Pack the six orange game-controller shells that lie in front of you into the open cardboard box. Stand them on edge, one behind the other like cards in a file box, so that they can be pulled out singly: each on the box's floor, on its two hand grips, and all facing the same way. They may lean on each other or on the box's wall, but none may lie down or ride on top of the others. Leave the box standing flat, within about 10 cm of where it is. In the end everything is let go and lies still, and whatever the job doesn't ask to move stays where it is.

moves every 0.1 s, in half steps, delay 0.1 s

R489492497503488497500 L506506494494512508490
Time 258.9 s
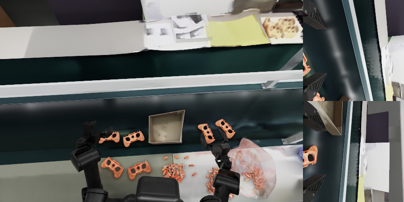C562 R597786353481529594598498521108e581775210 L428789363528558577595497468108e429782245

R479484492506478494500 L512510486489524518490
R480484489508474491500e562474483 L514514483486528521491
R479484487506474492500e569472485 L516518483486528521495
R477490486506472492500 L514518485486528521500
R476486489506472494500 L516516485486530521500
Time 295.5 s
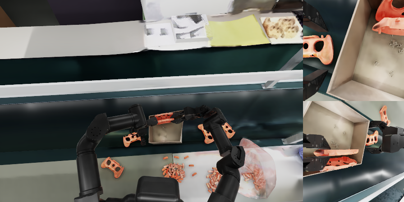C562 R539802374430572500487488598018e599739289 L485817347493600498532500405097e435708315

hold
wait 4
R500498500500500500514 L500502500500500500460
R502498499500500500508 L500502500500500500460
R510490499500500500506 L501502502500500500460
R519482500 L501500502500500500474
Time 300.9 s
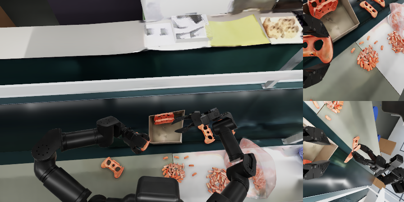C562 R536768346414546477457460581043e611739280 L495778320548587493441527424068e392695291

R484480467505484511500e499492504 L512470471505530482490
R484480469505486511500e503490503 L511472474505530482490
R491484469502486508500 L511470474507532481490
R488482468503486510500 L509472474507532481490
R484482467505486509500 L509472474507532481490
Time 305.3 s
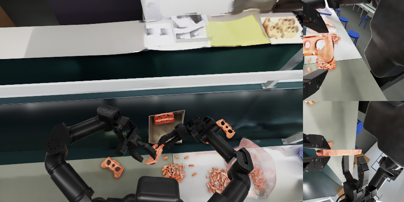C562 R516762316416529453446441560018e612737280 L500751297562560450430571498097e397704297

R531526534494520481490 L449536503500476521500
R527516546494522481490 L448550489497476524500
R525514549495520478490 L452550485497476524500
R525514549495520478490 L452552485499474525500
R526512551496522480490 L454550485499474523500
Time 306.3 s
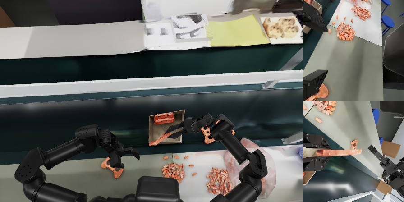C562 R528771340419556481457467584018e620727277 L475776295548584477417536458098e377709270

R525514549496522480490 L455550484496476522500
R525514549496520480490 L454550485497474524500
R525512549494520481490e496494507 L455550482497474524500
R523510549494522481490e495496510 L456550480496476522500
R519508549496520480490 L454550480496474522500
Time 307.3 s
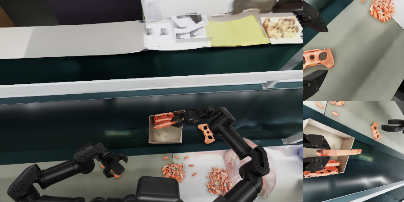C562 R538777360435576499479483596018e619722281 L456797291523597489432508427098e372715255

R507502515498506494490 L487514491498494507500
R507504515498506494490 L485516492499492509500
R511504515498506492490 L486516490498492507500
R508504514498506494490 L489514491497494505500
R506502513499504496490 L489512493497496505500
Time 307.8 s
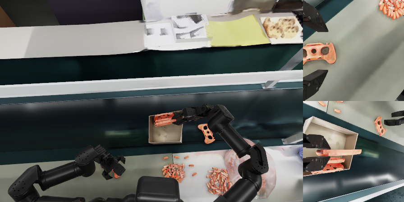C562 R539778363439580501483486597018e618721282 L452801290518598490437503422098e372716254

R508504512499504496490 L490512495499496504500
R508502512501506496490 L491510492499496504500
R507502510501506496490 L491510492499496504500
R506502506 L494508494499496504500
R504502505 L496506495
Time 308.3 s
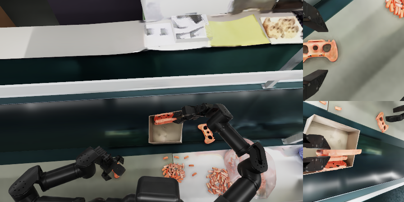C562 R540779365442581503486487598018e617720283 L450803290514599491441501420098e372716254

R503500503 L500502494
L501502496
R502500501
hold
hold
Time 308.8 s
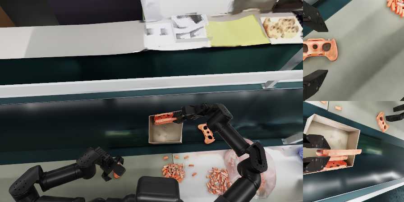C562 R540779366442581503486486598018e616721284 L450803289514599490441501420098e373716255

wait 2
R504528501499500498490 L499514498
R504558501 L501528498498502499500
R503578495496500499490 L501536496
R502574493 L501534496
R501546496 L501522496
R499538496 L499518496
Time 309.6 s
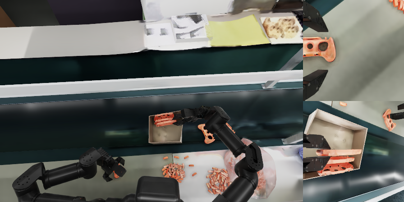C562 R542793366443582502486488598018e614725284 L451810288515598489440500420098e373716258

R498536499 L500518500
R496540495 L499518498
R496532495 L499514498
R499524496 L498512499
R499516502 L498512501
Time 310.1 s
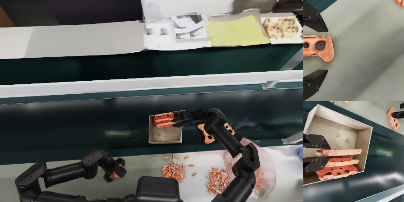C562 R541799366443582502486488598018e613728285 L451814288515598489440500420098e374717260

R495512506 L500514500
R494510506 L500514500
R495510506 L500514500
R496508507 L500512500
R495508506 L499510498
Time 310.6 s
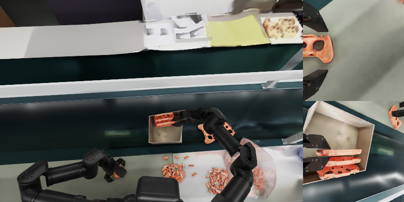C562 R541801368443582502486488598018e611729286 L451817288515598489440500420098e374717262

R496506501 L498506501
R498504499
R499502496
R499502496
R499502496
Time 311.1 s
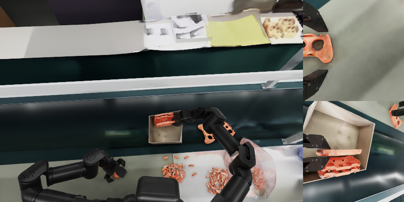C562 R541801369443582502486488598018e610729287 L451818288514598489440500420098e374717262

R499502496
R499502496
hold
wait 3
R500500500499500498514 L500502500500500500460
R501500502499500498508 L500504500500500500460
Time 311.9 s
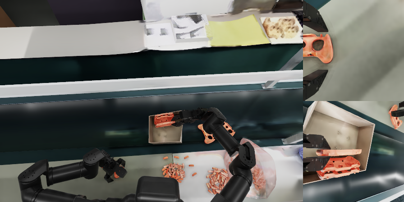C562 R541802368443582502486488598018e611729286 L451818288515598489440500420093e374717262

R507488502502500499506 L499502498500500500460
R513476502 L499500498500500500474
R523454501 L499498498500500500483
R526434503 L499498498500500500482
R521424506 L500486500500500500482
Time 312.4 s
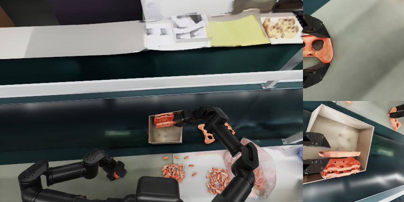C562 R545795367443582501485488598025e613726285 L451818288515598489440500420068e374717262

R514430506 L500476500
R507450504 L503478503
R503476503 L503472503
R501492502 L501466504
R501496502 L502468506
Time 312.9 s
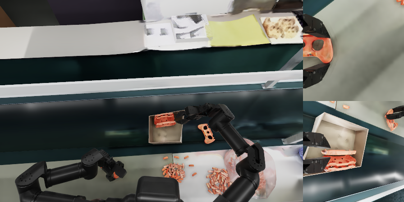C562 R547786368443582502486487598025e616722284 L451812287514598488440499420068e374717259

R501496502 L502474506
R499496502 L501478504
R499496502 L501480504
L501484504
L501484504
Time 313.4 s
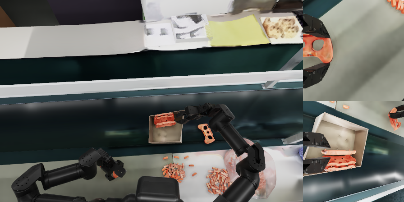C562 R547785368443582502486487598025e616722284 L451807287514598489440500420068e373716256

L501484504
L501484504
L499490504
L499496504
hold
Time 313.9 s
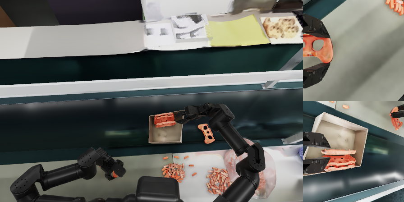C562 R546785368443582502486487598025e616722284 L451805288514598489440500420068e373716256

hold
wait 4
R493486483505492509518 L520480502497512490490
R485472465507484517518 L539460505497524482490
R488472455508480519514 L544452514500528479490
R488472454508478519506 L543452512499528477490
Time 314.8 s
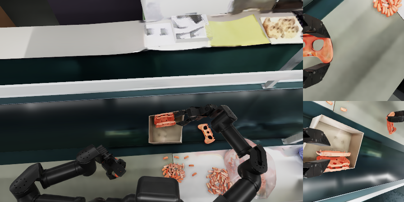C562 R544780363435576500478481596041e618723281 L458798287523596484429505429068e373715258

R487472456508480520500 L542452514499528477490
R487472456508480520500 L542454514500526479490
R486474454508478519500 L544454514500526479490
R487472456508480519500 L543454512499528477490
R487472458506480519500 L543454512499528477490
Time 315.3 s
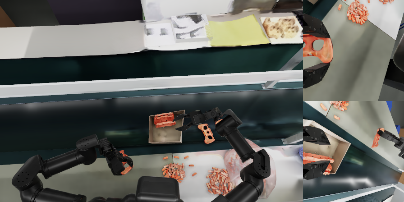C562 R539771352423563492464468588043e621725277 L470785289538589474416521450068e376711267

R489474457506480519500 L543454512498526480490
R485474458508480520500 L543454512498526480490
R483472457508480520500 L543454512499528477490
R483472457508480519500 L545456509497528478490e531504553
R485472457508478519500 L545456509497528478490e535508554
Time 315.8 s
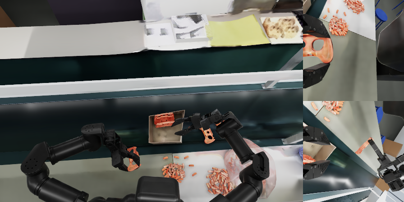C562 R535762341416550480455454577043e620728276 L481773291546580461412537471068e383708281

R483472457506478521500e486528502 L546456507497526478490
R483472457506480521500e486528502 L545454509497526478490
R483470457508480520500 L544454507497528478490
R483470457508478519500 L547456509497528478490
R478472456508480519500 L547456509497528478490
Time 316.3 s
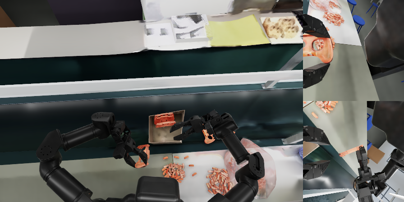C562 R531753329413536466450440563043e617733277 L493760292550568446417555493068e395709295

R476476457506480519500 L545456509495526478490
R467490460504486513500 L545456509495526478490
R457504469502494506500 L544460507498526480490
R475510478 L529476506498516488490e541518525
R475514480 L509494503e512516507
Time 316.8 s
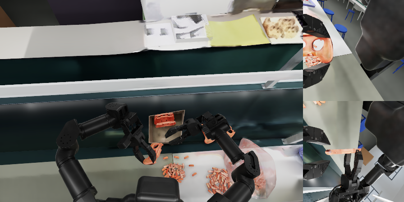C562 R524750322413529459451433556043e615736278 L503750294547558434428569509068e409710306

R469516480
R468516478
R476512484
R481510487
R483510486
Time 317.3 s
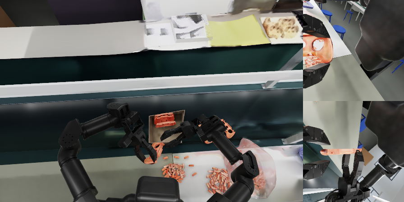C562 R518752319413530460451433556043e615737278 L503750294547558433428569509068e410712307

R486510488
R488510489
R488510489
R488510489
R488510489
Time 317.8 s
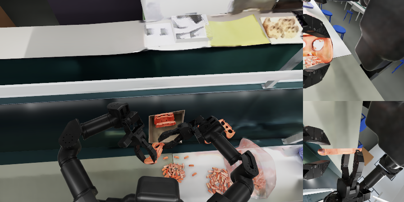C562 R515753317413530460451433556043e614738277 L503750294547558433428569509068e410712307

R491508492
R496506493
R498504494
R499506496
R501506496
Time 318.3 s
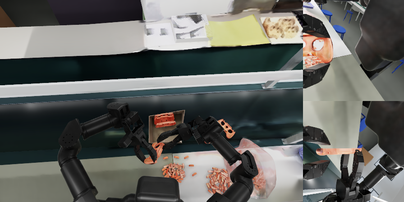C562 R514754317414529459451433556043e614738277 L503750294547558433428569509068e410712307

R501506496
R499504498
hold
hold
R499502498500500500460
R499500498500500500460
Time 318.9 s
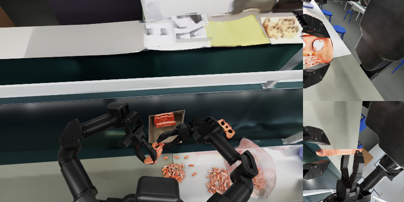C562 R514754316414530459451434556034e614738277 L503750294547558433428569509068e410712307

R499500498500500500466
R500500500500500500482
R500500500500500500482
R500500500500500500482
L501500502500500500530
L499498502500500500530
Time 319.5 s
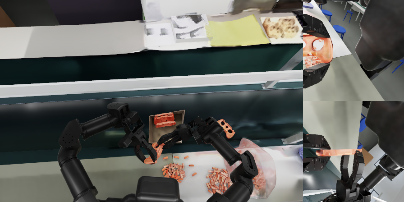C562 R514754316414530459451434556018e615738276 L503750294547558433428569509071e410711306

R515516495499504496490 L487484519500498500526
R531534493498510492490 L474472533500498500512
R536536516493518483490 L465476542496490501500
R533530540491524478490 L460486539490482503500
R530520551493526477490 L453496539487478504500
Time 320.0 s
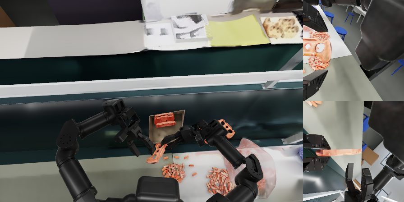C562 R520761320413537468451442565018e619735273 L496745301551555434427569501097e406710304

R531520553493524477490 L453498537484476503500
R529520554493524477490 L453500537482474503500
R529520554493526477490 L452502535483474505500
R531518553493526477490 L452502535483474505500
R531518553493526477490 L453500537482474503500
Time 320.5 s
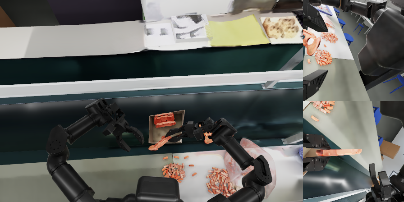C562 R527768334417554484458458580018e624729270 L484744310564547440428565474097e397711297

R529518554493526477490 L453500537482474503500
R528518552493524477490e501492502 L452500535483474505500
R528516552493524477490e498496507 L452500535483474505500
R525514553494524479490 L452498535482474503500
R512504532496514489490 L471500521490484503500
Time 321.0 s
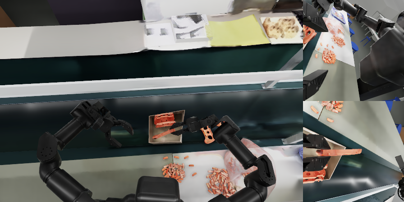C562 R536775347429570498470473592018e625726271 L472743320576540449435556448097e389712290

R509502531497512490490 L475502520492486502500
R514510533496516487490 L473498523490484501500
R515508535496516487490 L469500522490484503500
R506502519498508494490 L483500512494492502500
R503500516500506494490 L486498510496494501500
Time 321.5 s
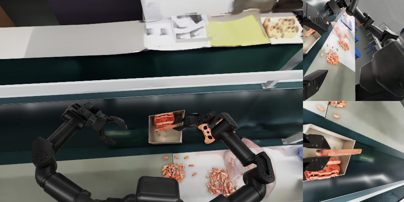C562 R539777354435576503479478595018e623725273 L466743324581538455441551438097e386712285

R508504519498508492490 L485500513494492502500
R505502517498506494490 L485500513494490502500
R505502515498506494490 L488500510496492501500
R507502515498506494490 L490500507496494501500
R504500513501504496490 L490500507496496501500
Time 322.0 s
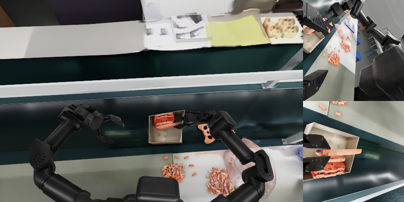C562 R541778357440580505484482597018e622724275 L463743326583537459445548432097e385712284

R504502513501504496490 L488500508496496501500
R504502513499506496490 L490498509496494501500
R503500510 L494500506
R502498506 L497500503
R501496504
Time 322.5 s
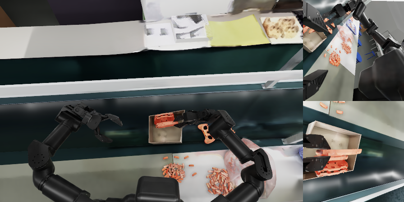C562 R542779359442582506486483598018e621724277 L461743328584537461446546429097e384712283

R499496504
R499496504
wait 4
R500530500
R500558500499500498490
R500578494
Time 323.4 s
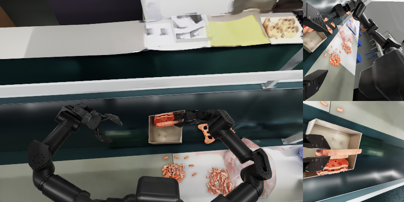C562 R542784360443582507486482597018e621725277 L461743328584537461447546429097e384712283

R498570494496500499490
R501548496
R499538498496500499490
R500536500
R499536498496500499490
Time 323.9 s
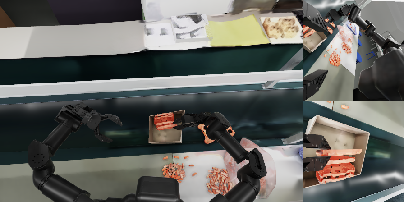C562 R542796360443582505486484598018e618729278 L461743328584537461447546429097e384712283

R501530498
R499524498
R499516496
R497510503
R497508509
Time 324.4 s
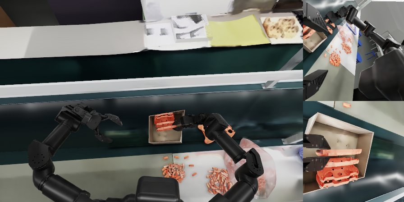C562 R542800361444583504486486598018e616731279 L461743328584537461447546429097e384712283

R497510509498498499490
R497508511
R497504511
R500502506
Re498510499
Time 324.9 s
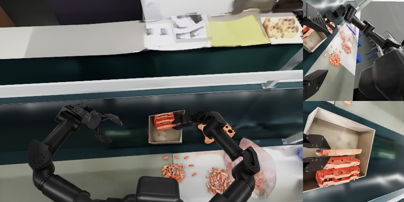C562 R541802363444583503485487598018e614732281 L461743328584537461447546429097e384712283

Re497510497
hold
hold
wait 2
R499500498498502501514
R499498498500502500508
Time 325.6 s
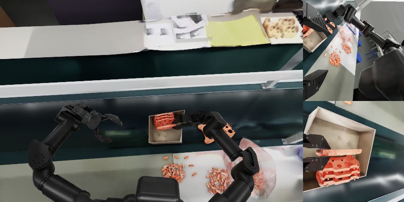C562 R542802363444583503486487598019e614733281 L461743328584537461447546429097e384712283

R506488498501500502506
R516480499
R525458501
R528436502501502502500
R523424508505502503500
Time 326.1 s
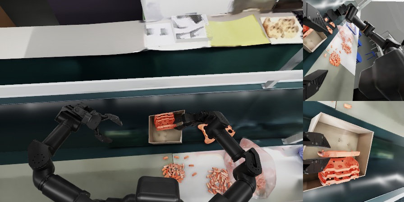C562 R545795362443582502486488598025e616731279 L461743328584537461447546429097e384712283

R519426507509502501500
R509454501506500500500
R504482501
hold
hold
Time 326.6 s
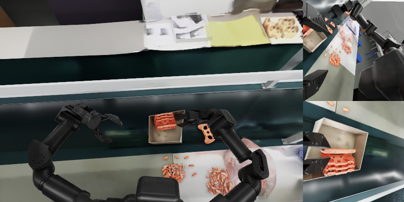C562 R547786363443582505486484598025e620727277 L461743328584537461447546429097e384712283

R518504503494516495540
R537510503491528492540
R542512502491532490540
R542514502489532491540
R540512500489532491534
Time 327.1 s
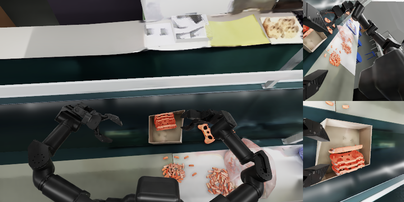C562 R555789363450586511508492599074e622726275 L461743328584537461447546429097e384712283

R543510504491532490522
R540508502491532490510
R541510504491532490500
R539510505491532490500
R537510503489532491500
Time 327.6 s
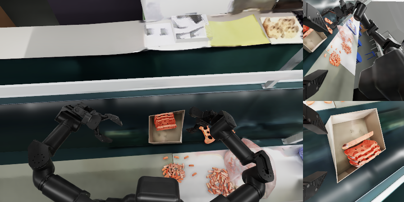C562 R567793364463591516537499593097e622725275 L461743328584537461447546429097e384712283

R535510504489532491500
R537510505491532490500
R539510505491532490500
R539510505489532491500
R537512505489534491500
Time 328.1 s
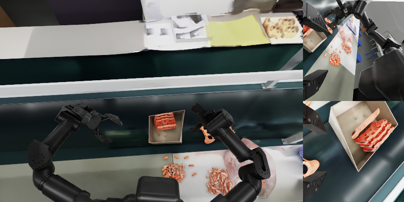C562 R578797364477596515563503577097e618726279 L461743328584537461447546429097e384712283

R538512507491534490500
R537512505489532493500
R538516501489532493500
R536514502489530491500
R528512502492526494500
